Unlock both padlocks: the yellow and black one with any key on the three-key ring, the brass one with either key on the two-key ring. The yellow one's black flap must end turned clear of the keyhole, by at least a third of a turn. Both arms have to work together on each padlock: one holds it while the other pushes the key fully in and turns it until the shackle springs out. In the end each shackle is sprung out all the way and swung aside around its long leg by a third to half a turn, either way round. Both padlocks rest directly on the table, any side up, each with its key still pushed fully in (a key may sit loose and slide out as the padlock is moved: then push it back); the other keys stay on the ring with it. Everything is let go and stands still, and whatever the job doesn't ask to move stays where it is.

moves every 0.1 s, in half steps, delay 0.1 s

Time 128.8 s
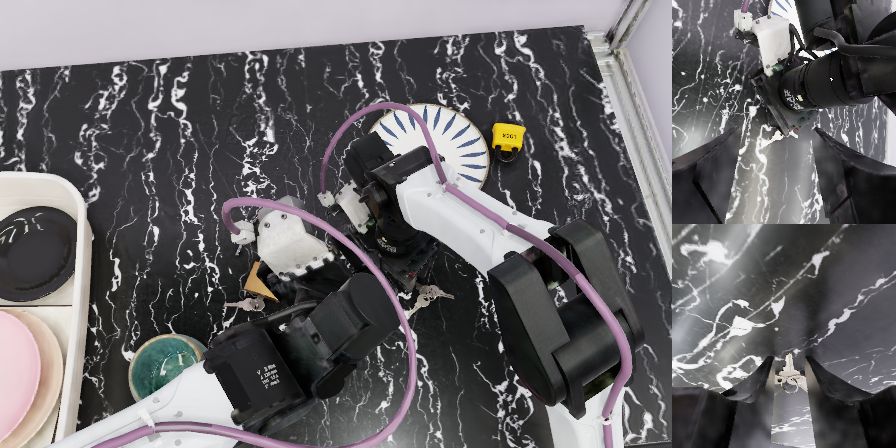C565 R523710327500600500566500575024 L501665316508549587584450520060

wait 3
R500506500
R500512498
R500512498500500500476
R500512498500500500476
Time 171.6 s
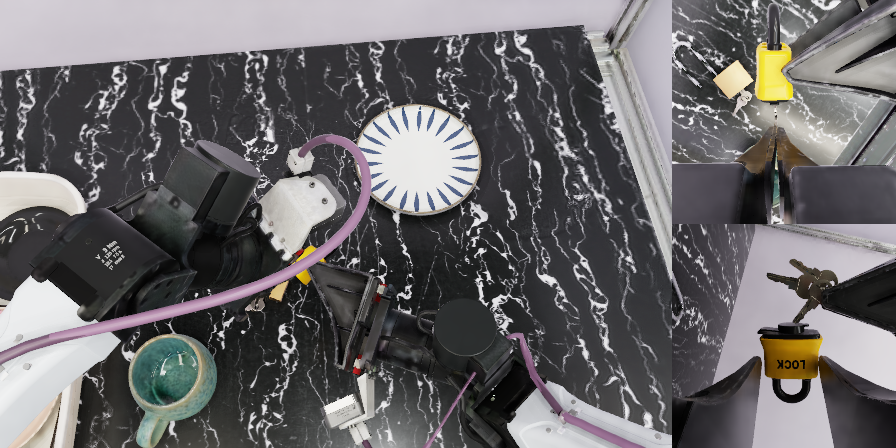C565 R489661310408513536481403486047 L481656308546584530555499417002

R489526493493498489490 L476502482495504516498
R492524495495500491490 L479502486495502512498
R494512499 L483498490497502510498
R494506501 L485498491497502508498
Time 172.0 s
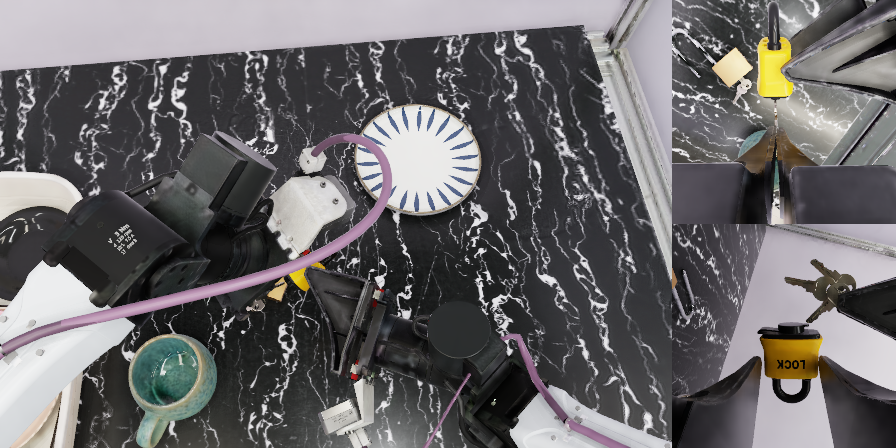C565 R489664309408518536476404488047 L480656306542587527555499416002

R494502501 L487498493499502506498
R496500504 L490502495
R498502504 L494502497
R498506502
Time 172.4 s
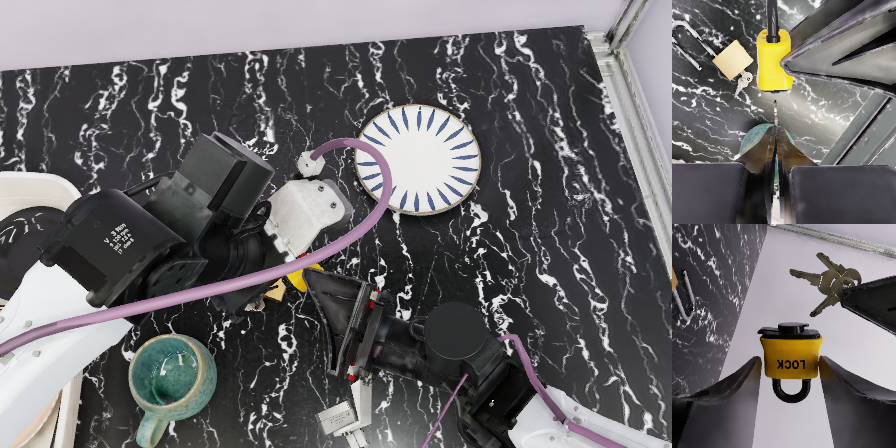C565 R488664308409518536476404488047 L478656306539588526554501416002

R500504502
hold
hold
hold
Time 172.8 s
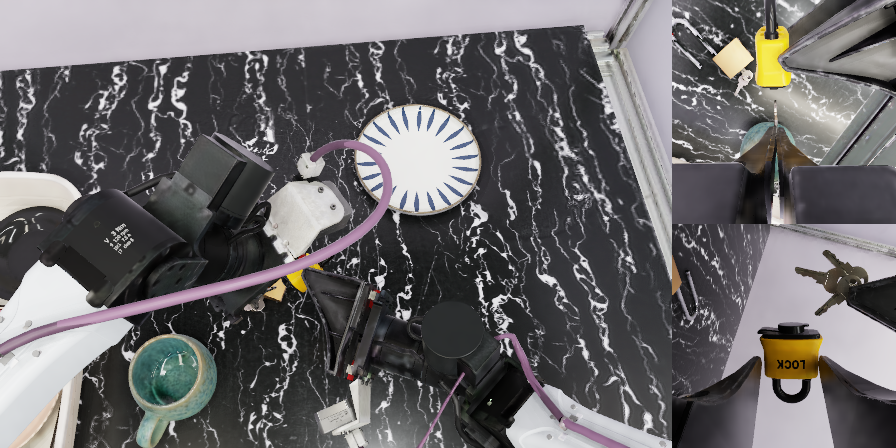C565 R488665308409519536475404488047 L478656305539589525554501416002

R495498493500496502490 L502498500
R491498489 L502498498
R491498489
R489496487502494502490 L504498498
R493496489 L504498498
R495496491 L504498498500502500498
R493496491
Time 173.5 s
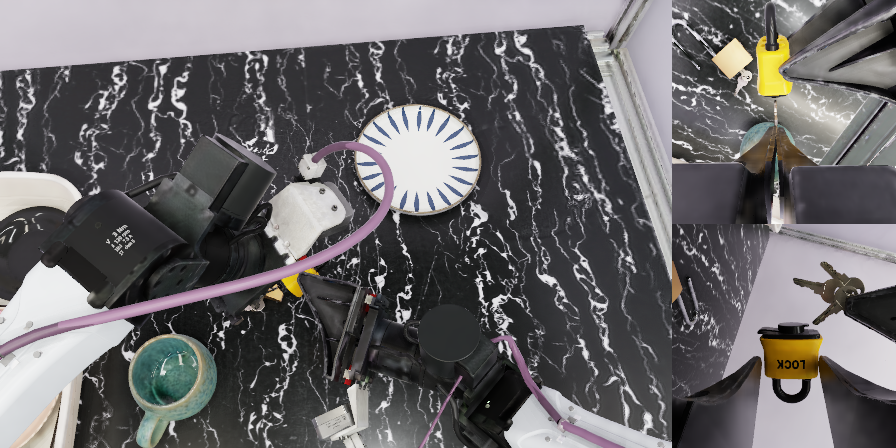C565 R487665307408520534475404488047 L478656305539589525553501415002

R496496496 L502502500
R498496498 L504506500
R500496500 L504510502
L506514503
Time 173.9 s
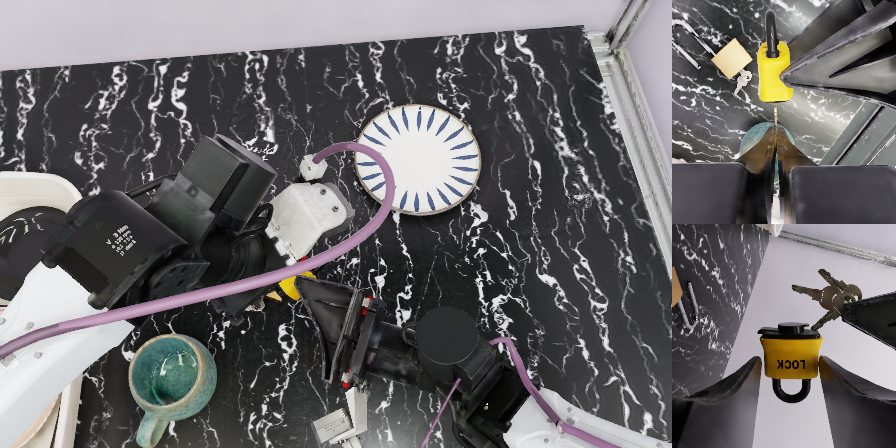C565 R486665306408520534475404488047 L478656305539589525553501415002

L504514502
L504514502
L502512502
L502510502
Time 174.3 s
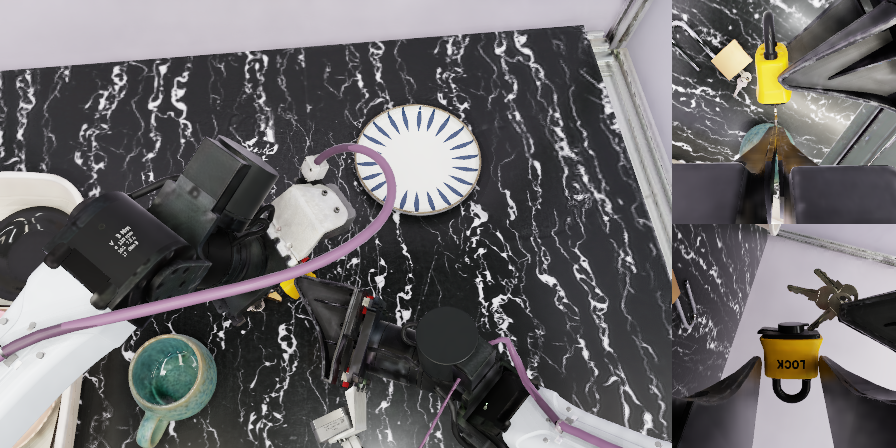C565 R486664307408519534476404487047 L479656305539589525553501415002

L502510502
L502508502
L502506500
L500504500
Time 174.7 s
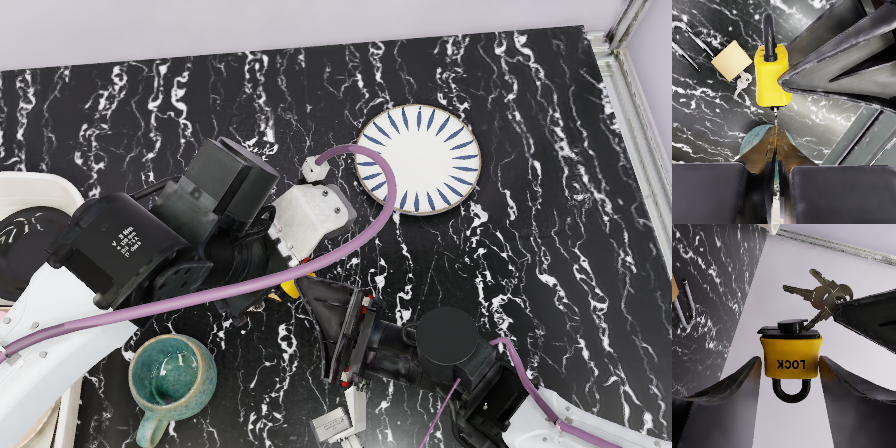C565 R486664307408519534476404487047 L479657305539588525553501415002

hold
R500500496
hold
R504500502 L498504502498498500498
R507500507500500500490 L493506505
R509498509 L493510507
R509498509500502500490 L493512507
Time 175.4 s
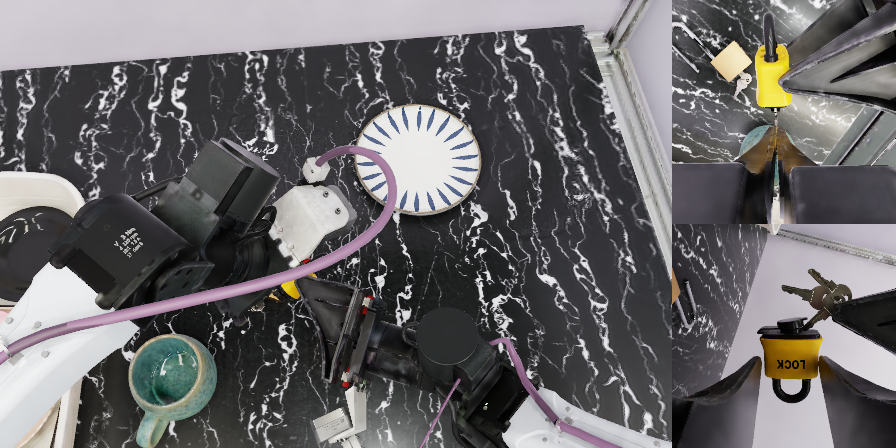C565 R486665307408519534476404487047 L479658306539588525553501415002

R509496509 L495516508498498500498
R507494509 L495520506
R505492509 L497520506500494498498
R503488506 L497520506501490492498
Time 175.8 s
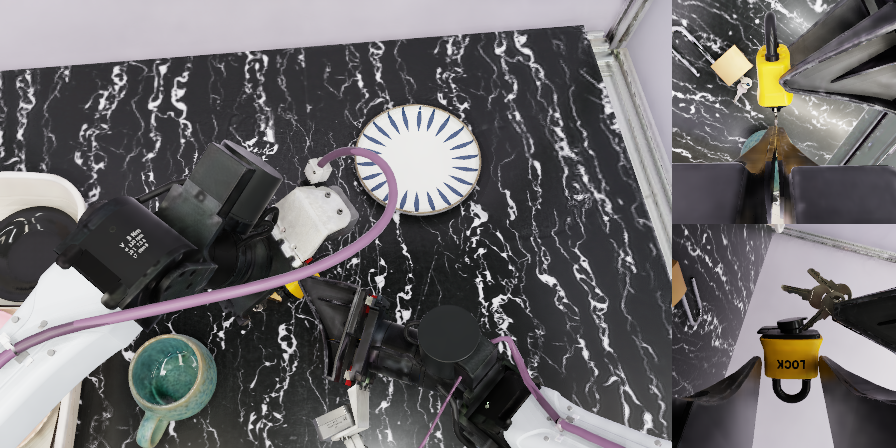C565 R487666307408521535474404489047 L480659306540588526553501415002

R502484504 L490526499507490487498
R500478504505500507490 L484528495512492479498
R500484504 L486520501521494470498
R501488506 L495506510528496458498
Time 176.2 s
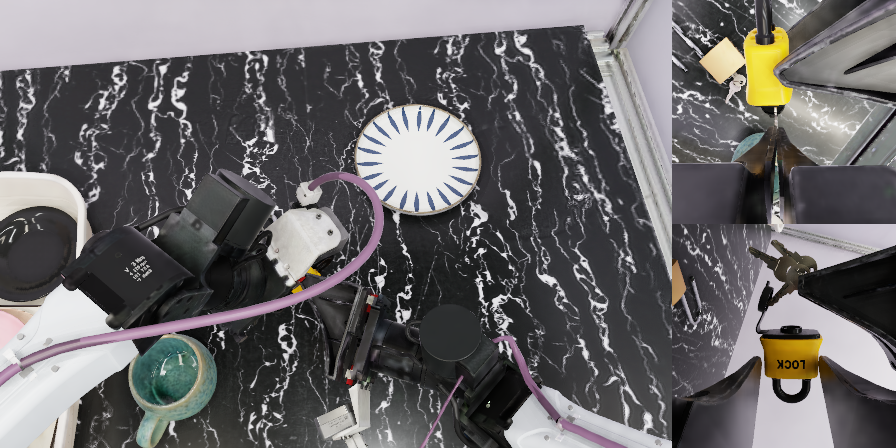C565 R487665307408519535475404488047 L477668303541587527555500416002

R502494504 L508502521533498453498
R502498504 L518506526535500453498
R502500504 L527504531535502453498
R502500504 L533500535535502453498
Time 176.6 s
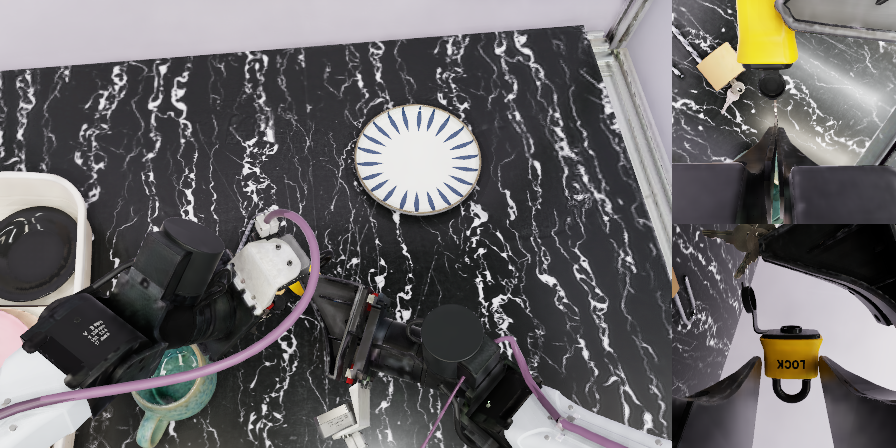C565 R487664308408518535476404487047 L474674302553577537556501417002

L533484535528502460498
L533474537528502460498
L533468535528502462498
L527476531525500464498
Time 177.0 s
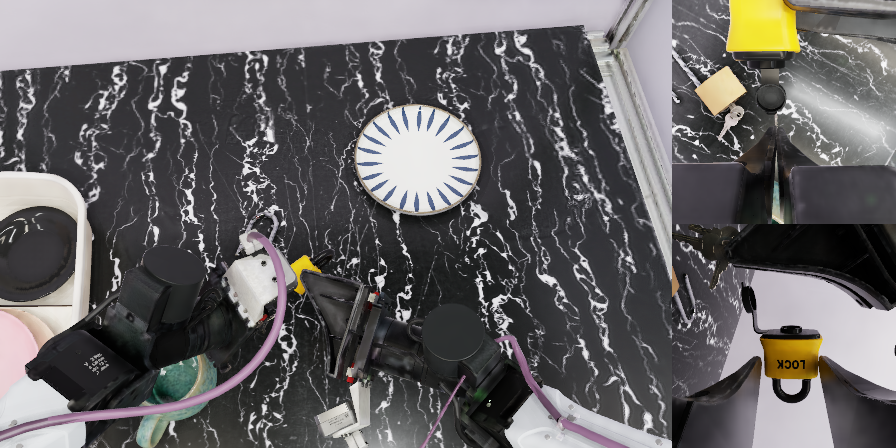C565 R487664308408518535476404487047 L476679304563564544555502417002

L522474524519500472498
L524470526521500472498
L524468526523500470498
L518476522519500474498
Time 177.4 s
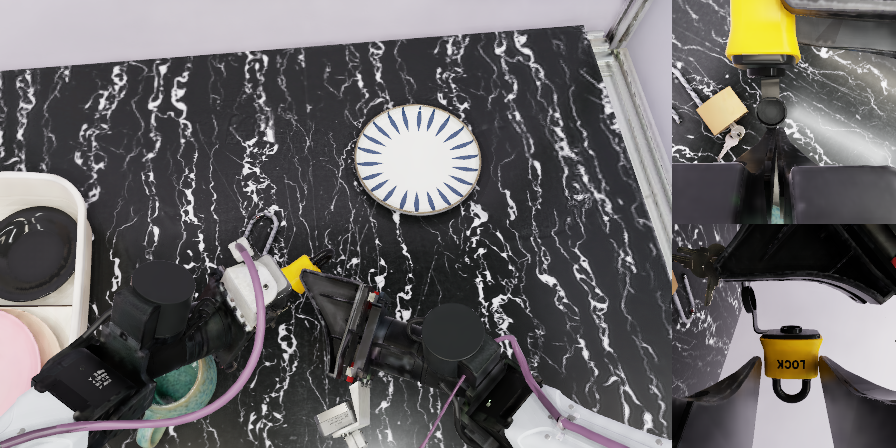C565 R487664308408518535476404487047 L478680306569554548555503417002

L518474522519502474498
L518470524519502472498
L516472522516502477498
R498504498 L514472519512500481498
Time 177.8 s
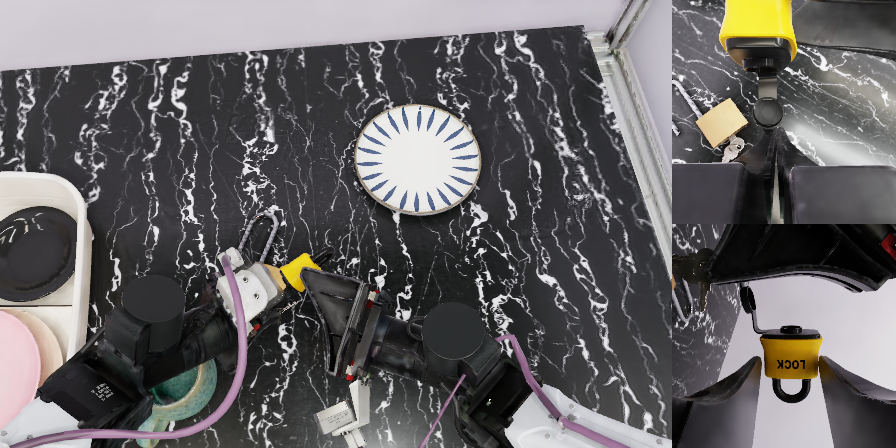C565 R487664308408518536476404487047 L479680306573545551556503417002

R498504498 L512472519509500487498
R498504496 L512472517507500489498
R498506496 L510474517507502489498
R498506496 L511474515507502489498
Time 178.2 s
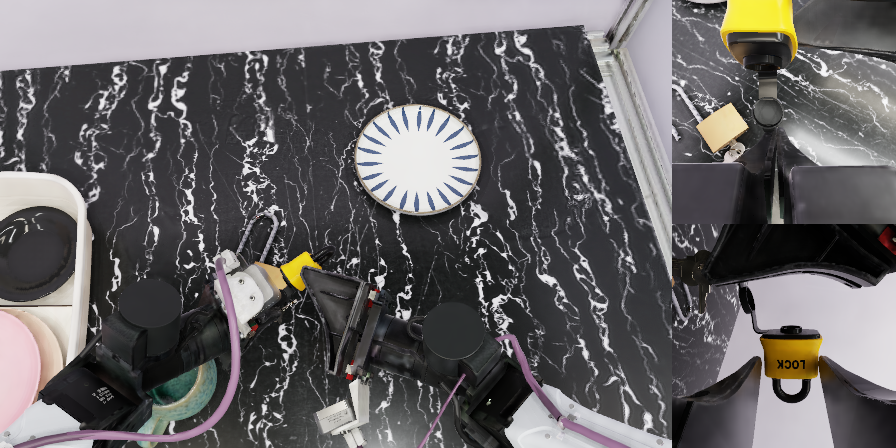C565 R488664309408517536476404487047 L480680307574542552556503417002

R498506496 L511474515507502491498
R499506494 L509474513507500493498
R499508494 L509476511507500495498
R499508494 L507480509507500495498
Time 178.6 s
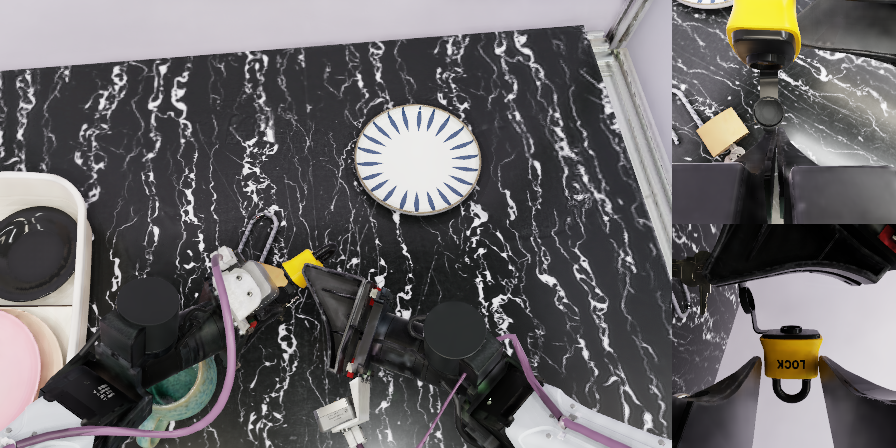C565 R488663309409517537477404486047 L480679308575540552556502417002

R497510494 L507482509506502497498
R497510494 L507482507506502497498
R497510494 L505484507504502496498
R497510494 L505484507
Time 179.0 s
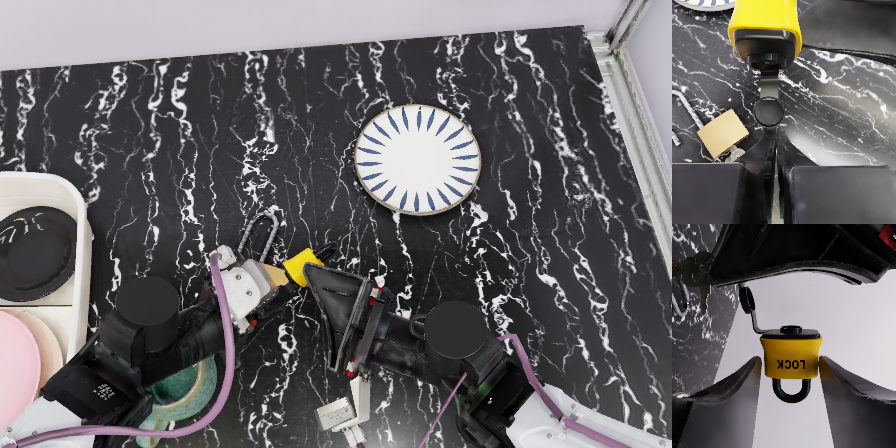C565 R488663310409517538477404486047 L480679308576540552556502417002

R497510494 L505484507
R497510494 L505484507
R497510494 L505484507
R497510494 L509496511502500498498
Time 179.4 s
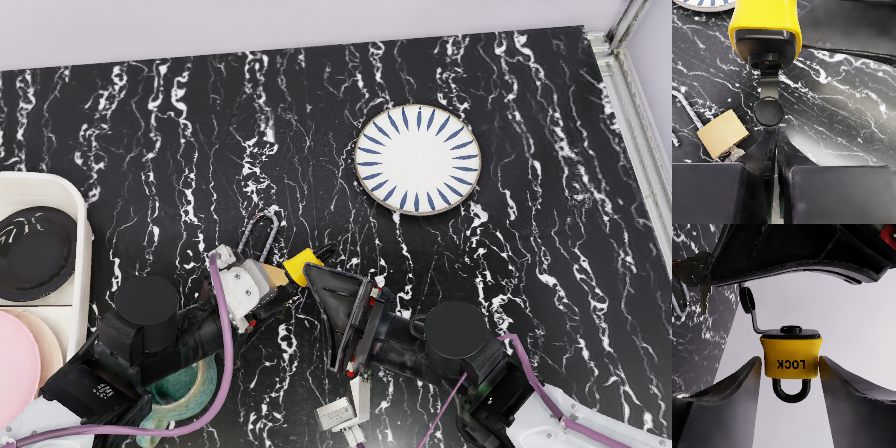C565 R488663310409517538477404486047 L480679308576540552556501417002

R497510494 L513508513500500500498
R497510494496496498490 L518514518
R497510492496496498490 L522512520
R497510494 L520510518
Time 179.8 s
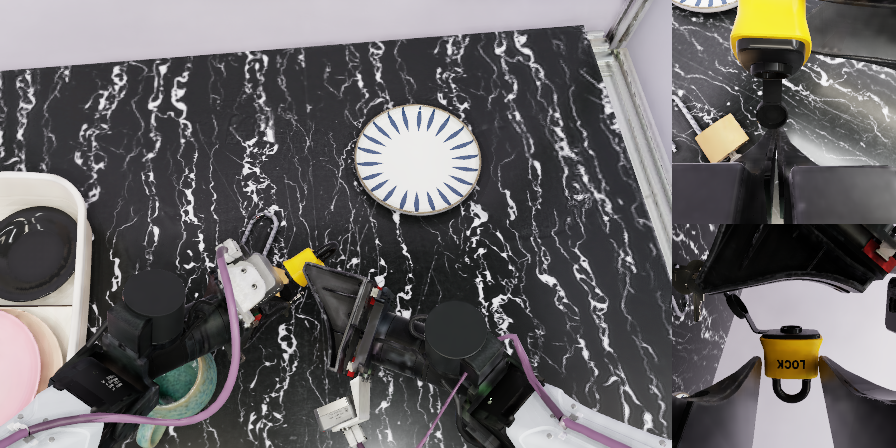C565 R488663309408517536477404486047 L482680310577539551555501416002

R504506504 L515522509
R512500517500510500490 L504538500491496507498
R511498515500508500490 L504538498489496507498
R507496511502506502490 L506536497489494509498
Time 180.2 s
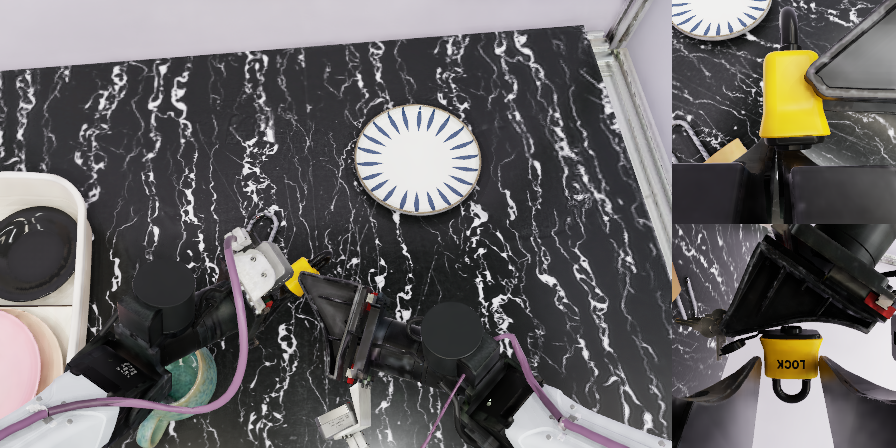C565 R487665308408519534475404487047 L486678314578534552554503416002

R503496506 L507536495489494509498
R500496502 L505536492489496509498
R498494498 L503534490489496509498
R496494496 L501532488489498507498
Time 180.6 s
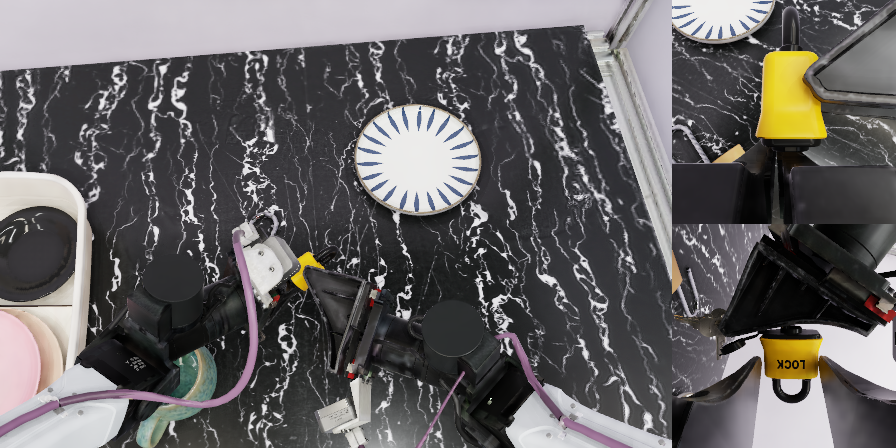C565 R488665309409520537474404489047 L487678316578534553555503417002

R497492494 L501530486489498507498
R495492493 L499532484489498507498
R495494493 L499532484489498507498
R495494493 L497532484489498509498
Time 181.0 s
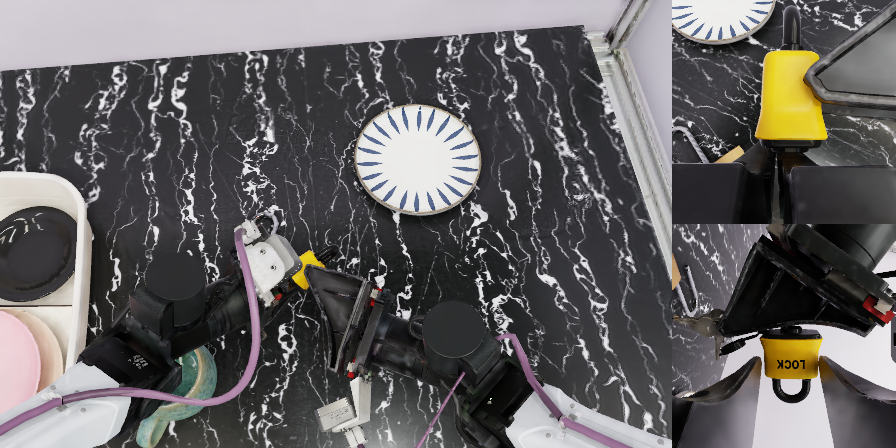C565 R489665310409519538475404488047 L488678316578534553555503417002

R495496493 L497532484489498509498
R497498494 L497532486489498509498
R497500494 L493530487489498507498
R497500494 L491526489491498507498
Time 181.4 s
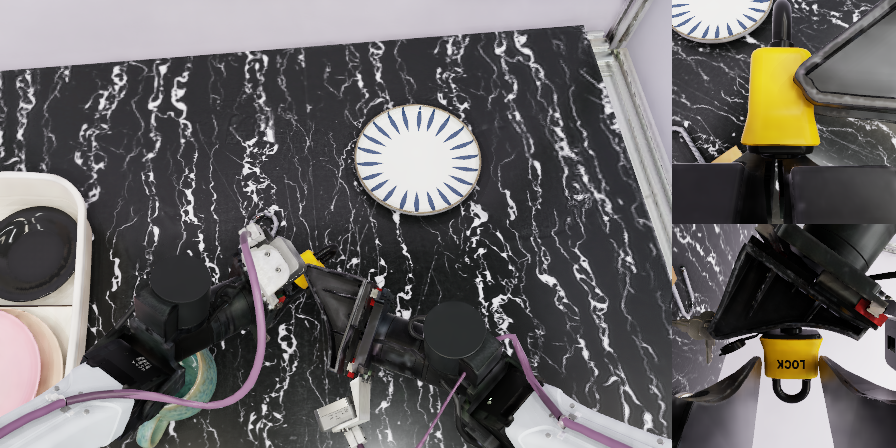C565 R488664309409518537476404487047 L489680315578536552555503416002

L491520493493496505498
L490518495493498505498
L490514497496498504498
L492510497
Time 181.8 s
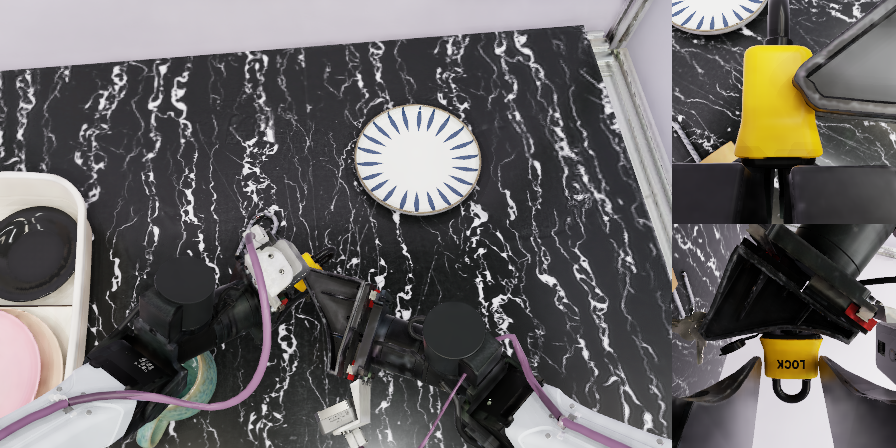C565 R488664308408518536476404487047 L488681314577538552555502417002

R502500504 L494508499
R504500504 L494506499
R504500504 L494506499
R504500504 L494506499
R504500504 L494506499
R504500504 L496506500
R504500504 L496506498
R504500504 L496506498
R504500504 L496504498
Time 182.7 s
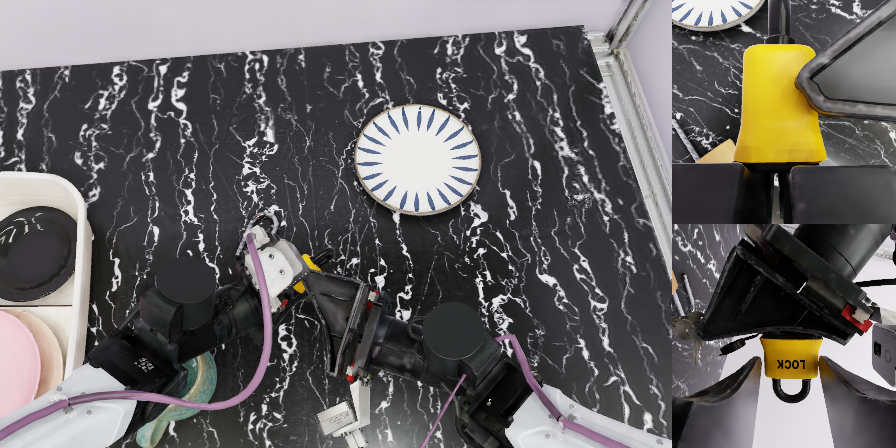C565 R487664308408518535476404487047 L488681314577539552555502417002

R504500504 L498504498
R503500506
R503500506
R509500511498502502490 L483506488496498504498
R515500515493500505490 L466510477493496507498
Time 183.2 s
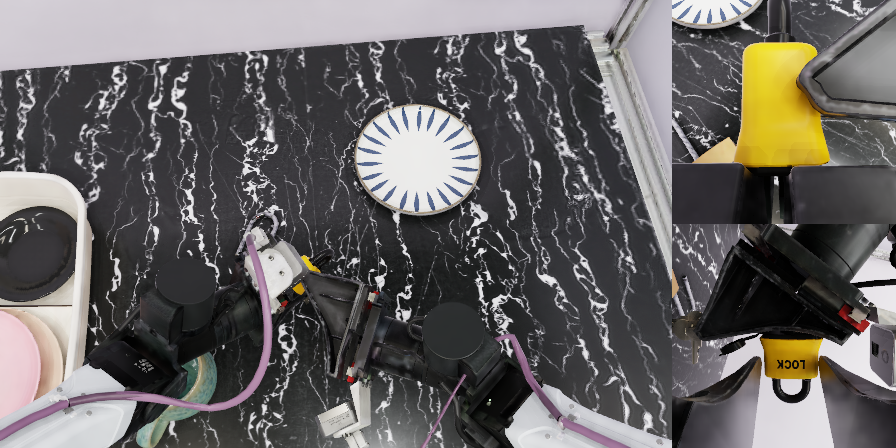C565 R487664308408518534477404487047 L488682314576539551555501417002

R518500518489498509490 L453498465489494509498
R522500520487498511490 L447480461489494511498
R520498520487498513490 L457452468491494509498
R518494518487496515490 L469444471489496509498
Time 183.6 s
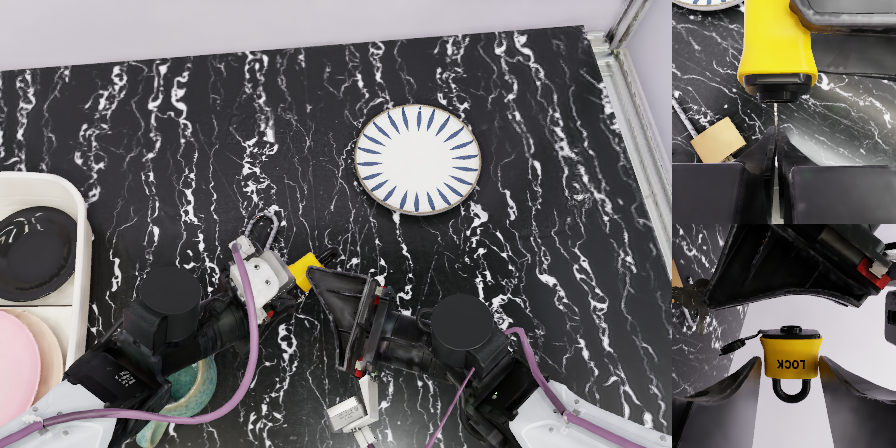C565 R489665309407518532479403491047 L483680310575542552557500418002

R516492518488496517490 L482444480489498509498
R515490515491496515490 L493440491491498507498
R513490513493496515490 L498442496493498505498
R511488511495496514490 L502450496493498505498
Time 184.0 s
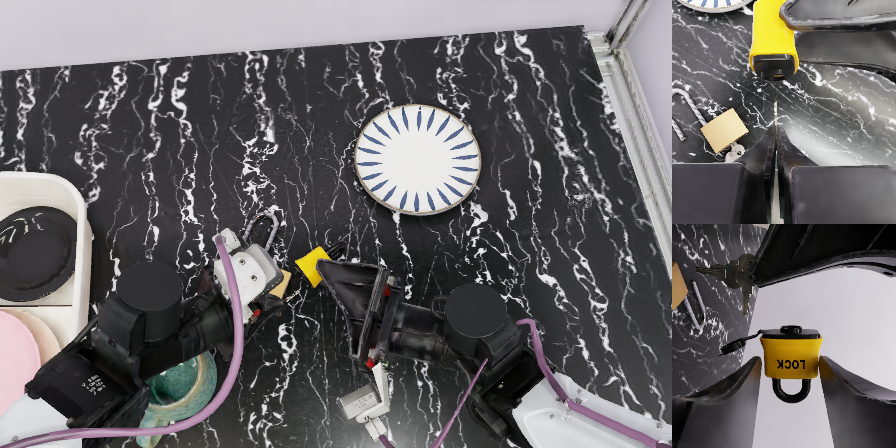C565 R491666311405515529484401497047 L481672307573545552558500418002

R511488511495498512490 L502458498493498505498
R509488511495500510490 L506462501496498504498
R509490511497500508490 L508466499
R509492513497500508490 L508470499
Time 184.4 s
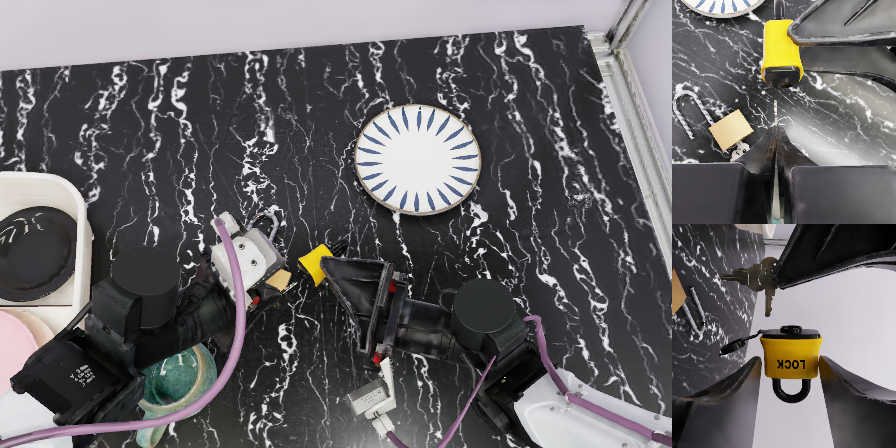C565 R492665311404512526487401500047 L481667308571547552559500419002

R511494515497502506490 L510470499
R511494515497502506490 L510468501496500502498
R509494513497502506490 L512468501
R507492513499504506490 L510476499
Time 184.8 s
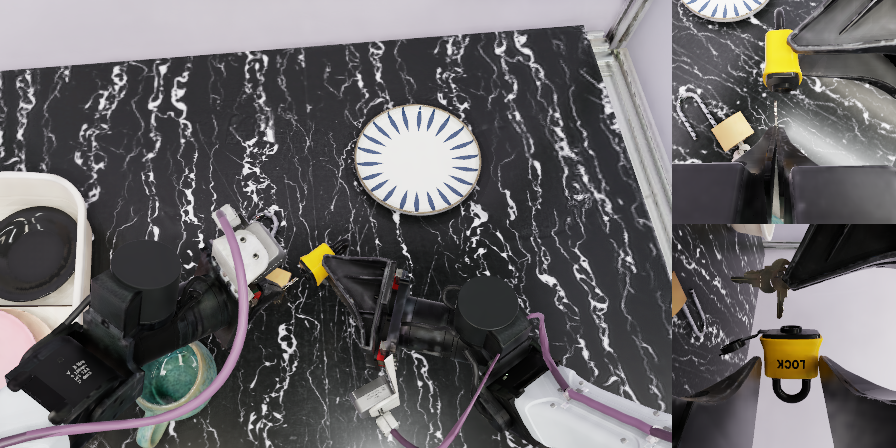C565 R493665312404511525489401501047 L481664309571547552559500419002

R507494513500504504490 L508486497
R507494513 L507496495
R507494513 L506494497
R505496511 L506492497
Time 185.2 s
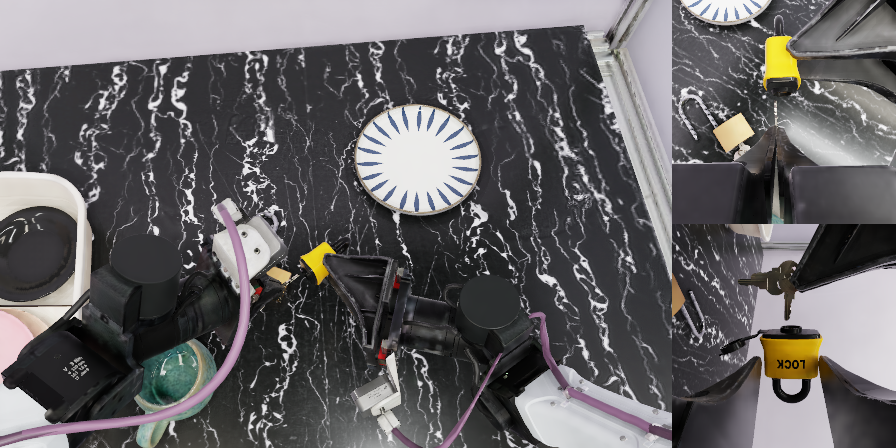C565 R493664312404510525490401502047 L482663309571547552559500420002

R503496508 L506490497
R502496504 L506490499
R502496504 L504494498
R502498504
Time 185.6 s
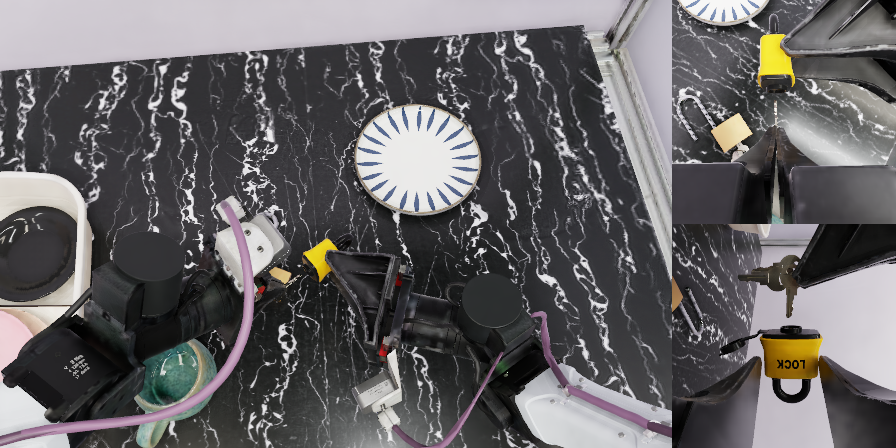C565 R494664313404509526491400502047 L482662309571548551559499419002

hold
hold
hold
hold
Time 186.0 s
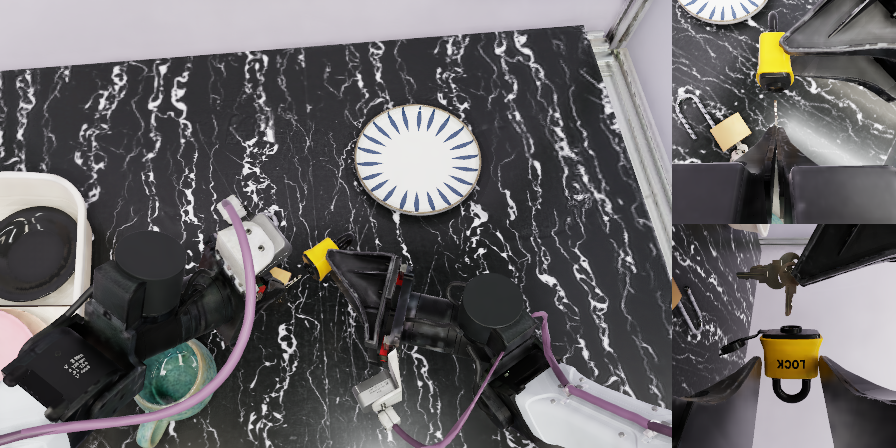C565 R494664313404509526491400502047 L482662308571549551559498419002

hold
L505494507494502495498
L509488511489502491498
L509488509489502491498
L506490503493504491498
L500496498495502493498
L498496498496502496498
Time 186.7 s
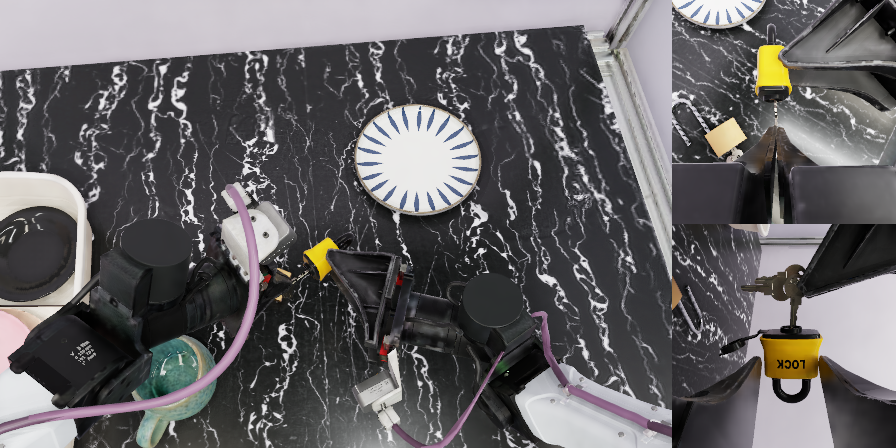C565 R494664313404509526491400502047 L484661310572549549559494419002

L498498498
L498496498
L498498498
L498498498
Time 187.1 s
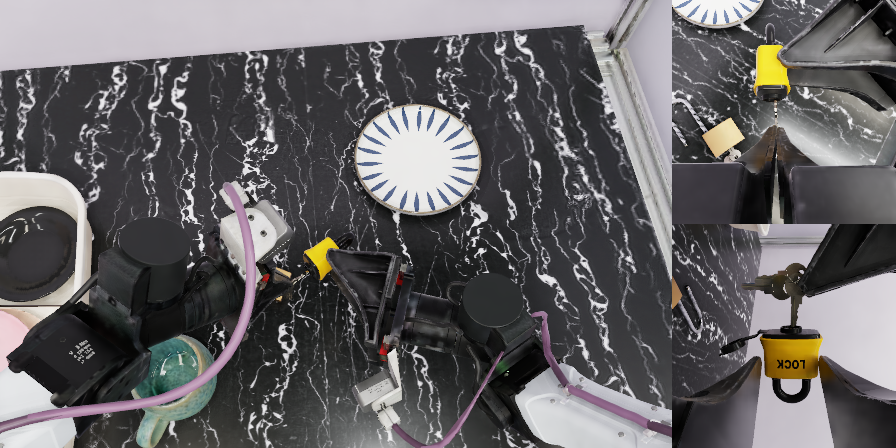C565 R494664313404509526491400502047 L484661309573548548559493419002

hold
hold
hold
R494498495 L496498502
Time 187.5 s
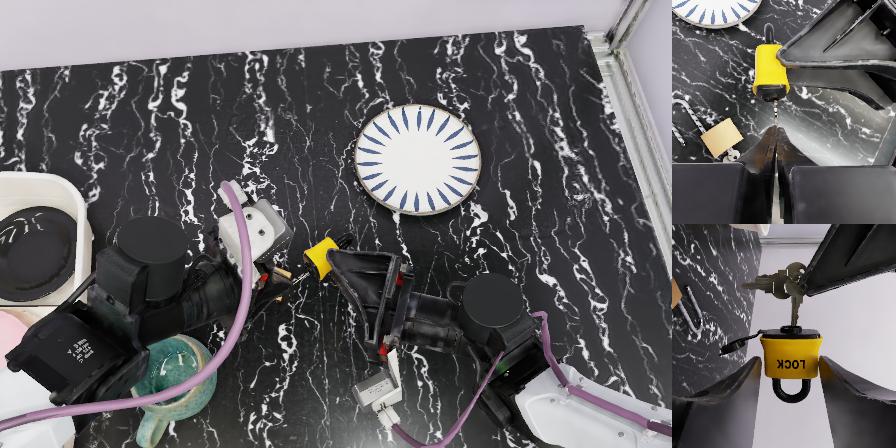C565 R494664313404509526491400502047 L484661309573548548558492419002

R491498491500496500490 L494498503
R491498491 L496498504
R493498491
R491498489 L502498500
R489500487 L502498498
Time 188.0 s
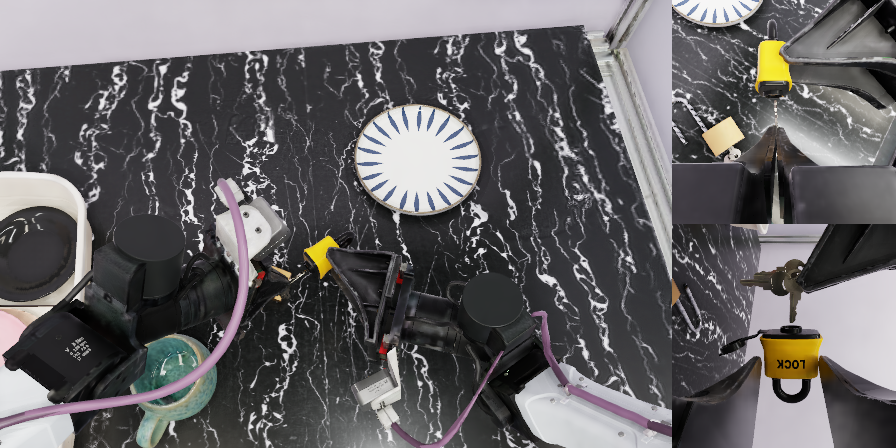C565 R494664313404509527491400502047 L484661310573548548558491419002

R487500485500494500490 L504498496
R487500485500494500490 L506498497
R486500483500492500490 L504498496
R484500480500492500490 L502498498
R486500483500494500490 L502498498
R487500485500494500490 L502498498
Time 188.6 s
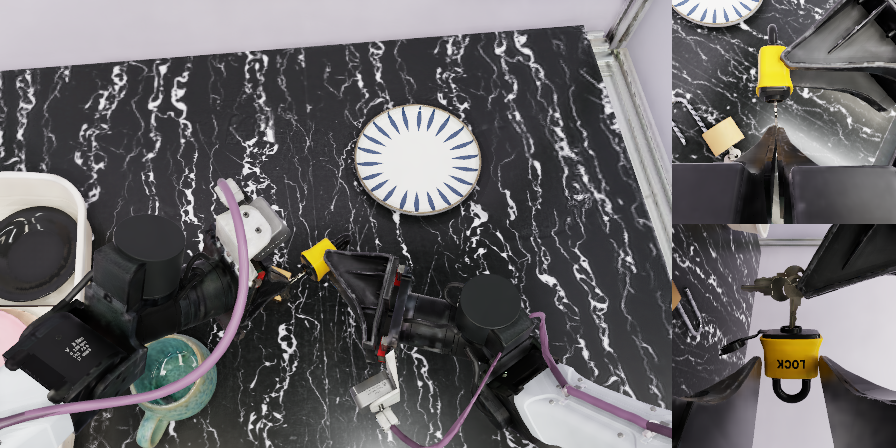C565 R493664312404509526491400502047 L484661310573548548558491419002

R491500489 L502498498
R491500489 L502498498
R491500489
R491500489
R493498489
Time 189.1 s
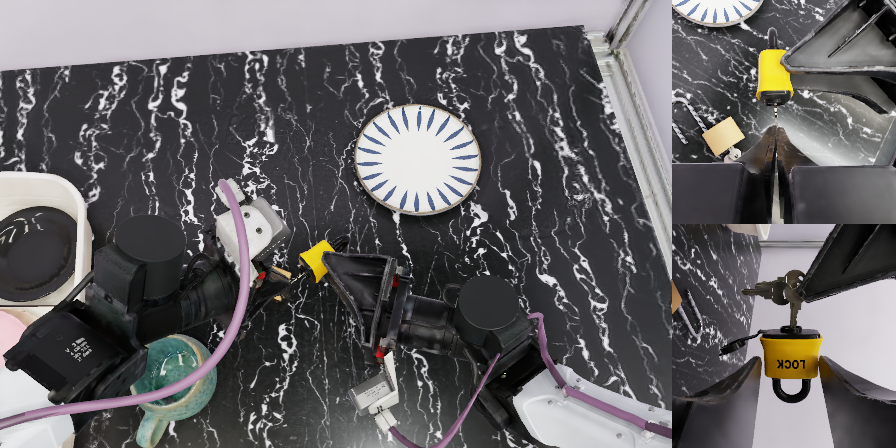C565 R492664312404509525491400502047 L484661310573548548559492419002

R495498489
R497498492
R497498494
R491498487500494500490 L502498498502502498498
R486498481500492500490 L504498498
R482498476500490500490 L504498496504502496498
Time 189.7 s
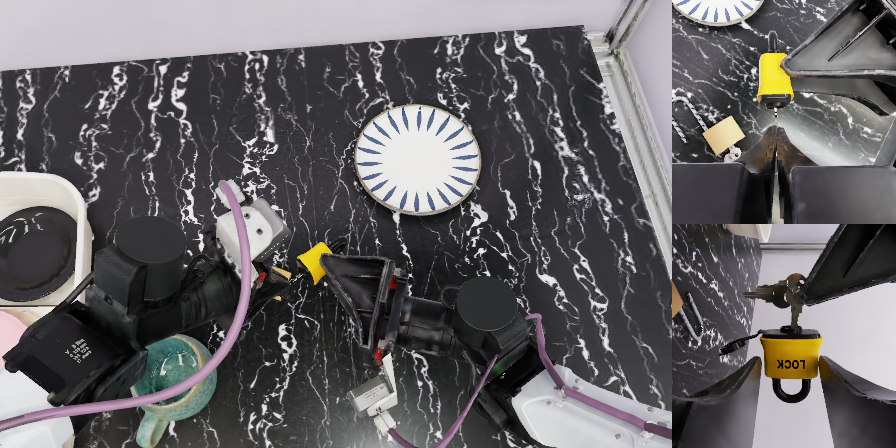C565 R492664312404510525491400502047 L483661309573549548559492420002

R481498472500488500490 L506498497505504494498
R482498474500488502490 L508498499505504494498
R482498474500488502490 L510498501507500493498
R482498474500488502490 L512498501507498491498
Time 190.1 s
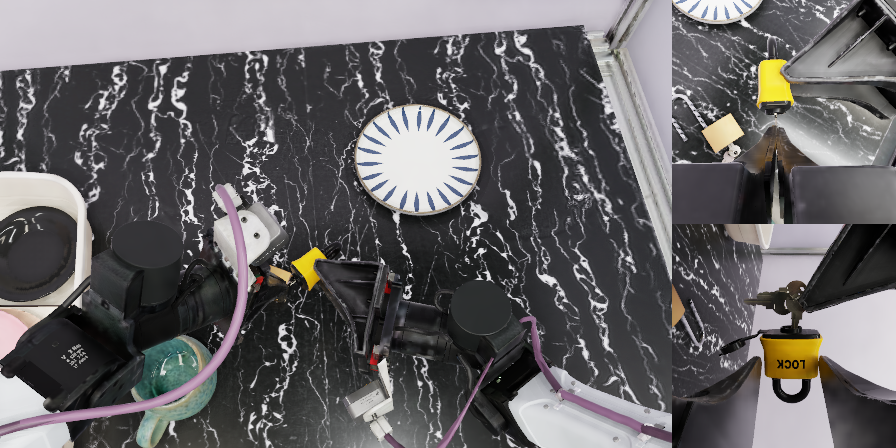C565 R490664310403510523490400502047 L483661309573549549559492420002

R481496472500488502490 L512498501507496491498
R484498474500488502490 L508498501505504492498
R486496479500490502490 L508496503505512494498
R488496479500490502490 L510496503500510500498
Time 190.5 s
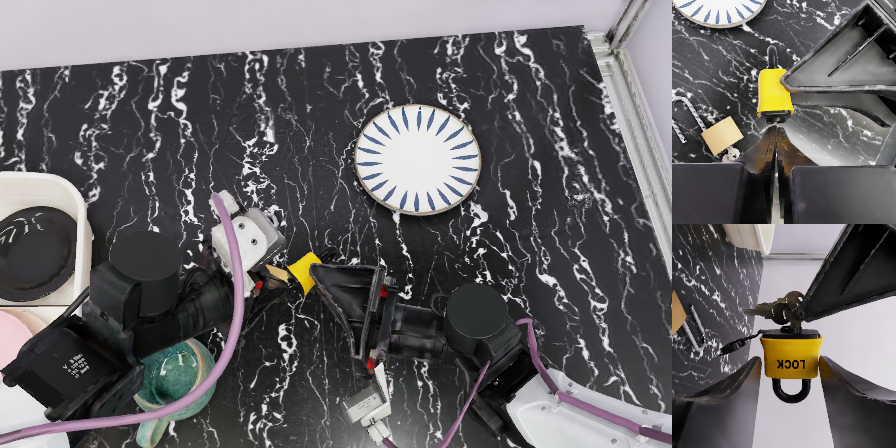C565 R489664309403510522490400502047 L483661308573546551560493420002

R488496479500490502490 L512494503493508505498
R488496479500490502490 L512494503496506504498
R490496479500490502490 L512496503500506500498
R488496479500488502490 L510496503502506498498
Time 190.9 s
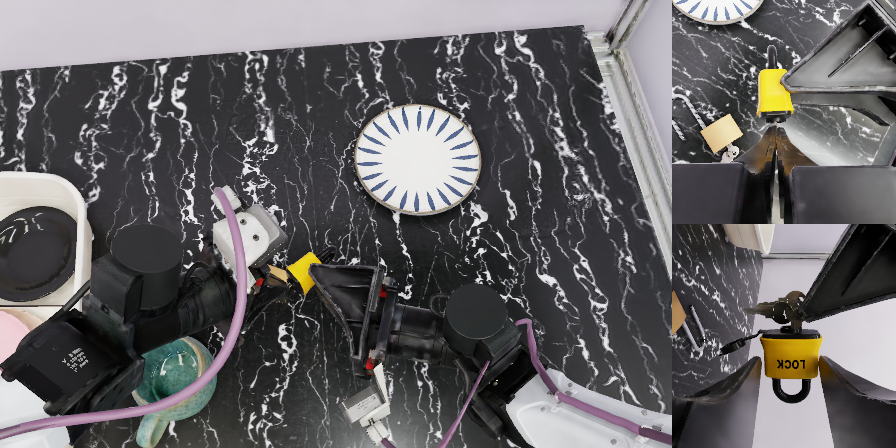C565 R489664309403510522490400502047 L483661308573548549560492420002

R490496479500490502490 L512496503502506498498
R490496479500490502490 L512496503502506498498
R490496479500490502490 L512496503502506498498
R490496479500490502490 L512496503502506498498
R490496479500490502490 L512496503502506498498
R490496479500488502490 L512496503502506498498
R490496479500488502490 L512496503502506498498
R486496475500488502490 L510496503502504498498
R483496470500486502490 L510496505500502500498
R481496468502486502490 L510496505
R483496470502486502490 L510496505500500500498
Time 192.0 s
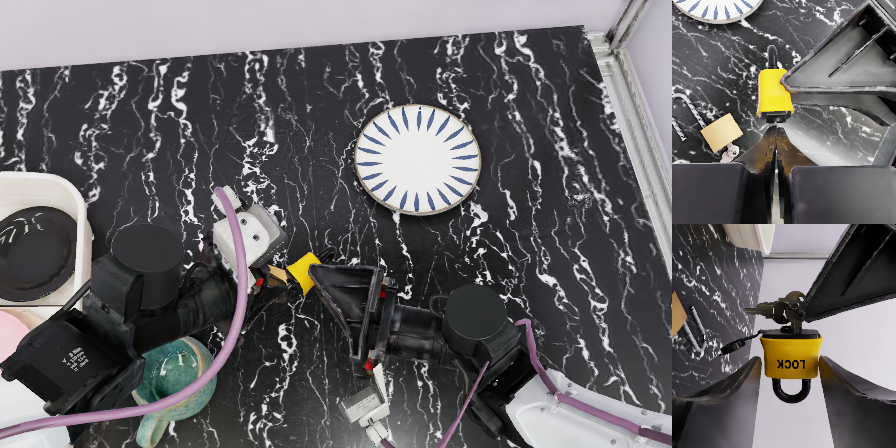C565 R489665308403510522490401503047 L483661308572549549560492420002

R485494470502486502490 L511494507500498502498
R484492472504484502490 L511492507
R485492470504484502490 L511492507
R484492472504484502490 L511492507
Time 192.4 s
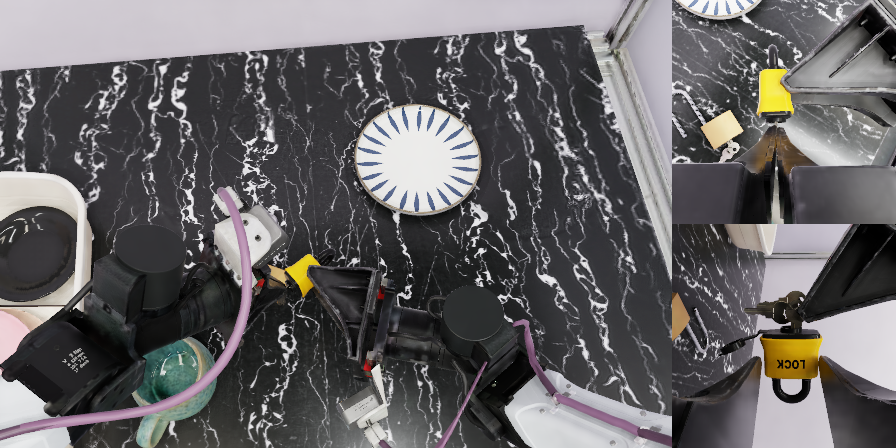C565 R489665308403511522490401503047 L483662308571550550561492421002

R484492472504486502490 L511492509
R486492473504486502490 L511492509
R486492473504486502490 L513492509
R486492473504486502490 L513490509
R486492473504486502490 L513490509
R488494479493488493490 L511488507514500505498
R489494485481492484490 L510486505525500512498
R489492487472492477490 L510486503534500519498
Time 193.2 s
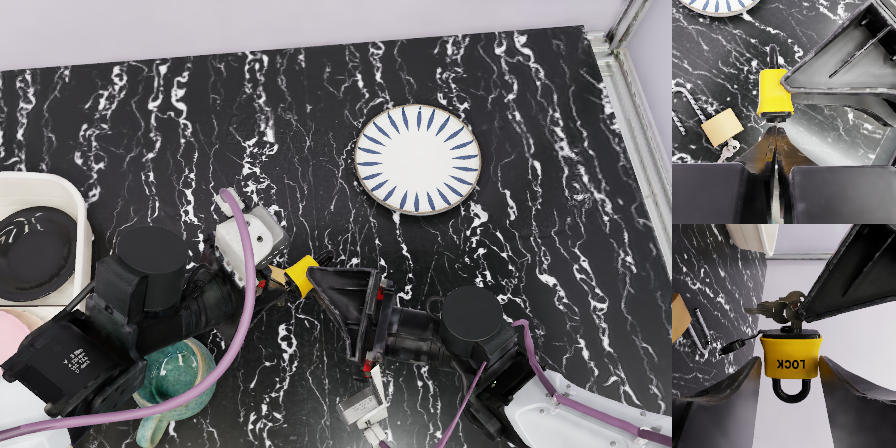C565 R488666308403514522487401506047 L483662308569552551562495421002

R491490487468494473490 L510484503538502522498
R493494487467494471490 L510492499538502524498
R497502490463496468490 L510502497536504527498
R501506492463498466490 L510508497535504529498
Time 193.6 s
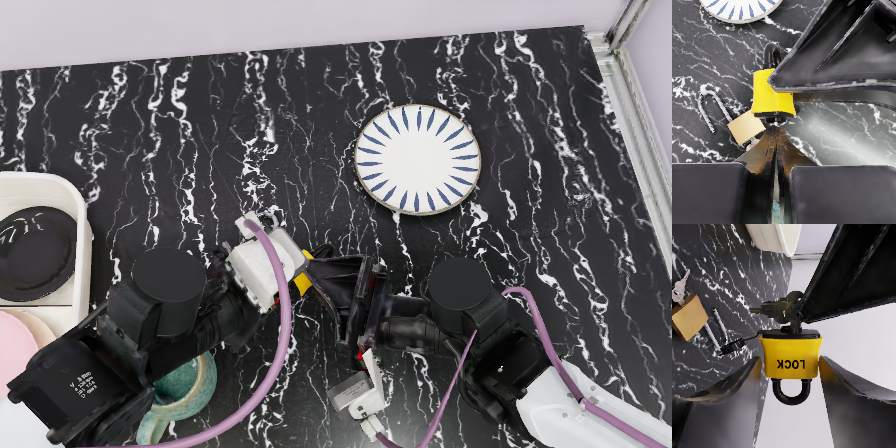C565 R488663309405526519477404518047 L482660308562551559562514423002

R504502496465500467490 L509510495533504529498
R507500495476500476490 L508506497526506519498
R507502495485500485490 L506504497515504511498
R505504494495498493490 L504506498508504505498
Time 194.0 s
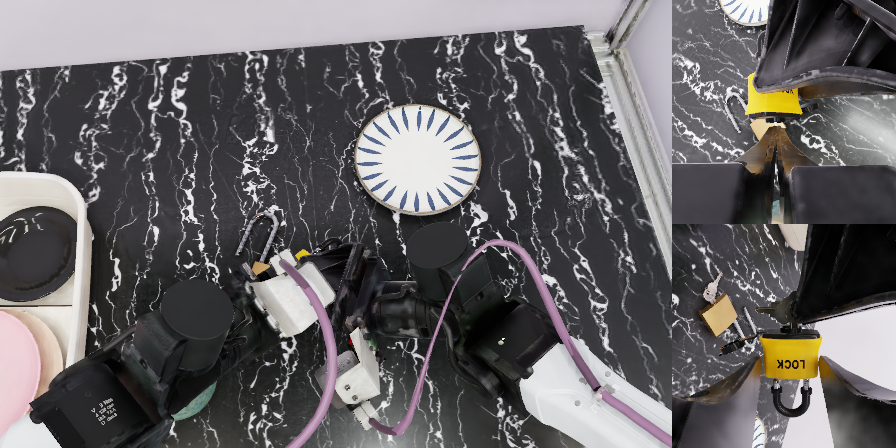C565 R488663309410541514465413534047 L483661307557549566558533426002

R502504496 L502506500
R502504498 L502506502
L502504502
hold
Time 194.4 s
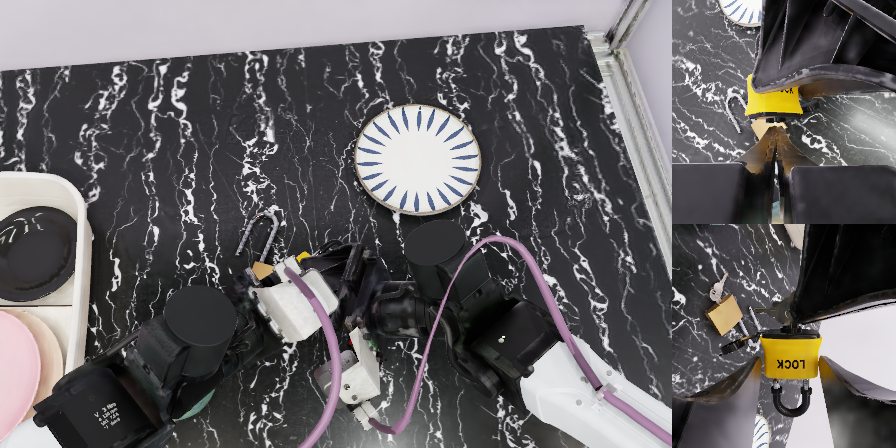C565 R488663308411543514463414535047 L484661307557549566556535425002

hold
hold
hold
hold
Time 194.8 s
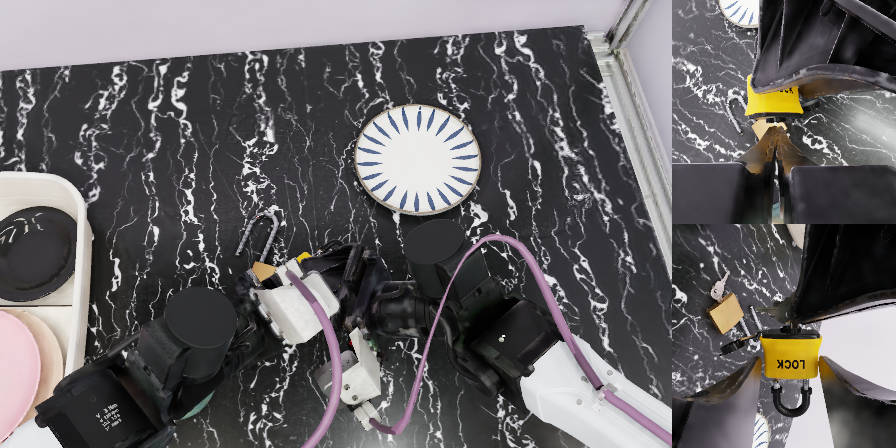C565 R488663308411544514463414534047 L484662307557549566556536425002

L500500500
hold
L500500500498500500516
L500500500498500500516
L500500498498500500514
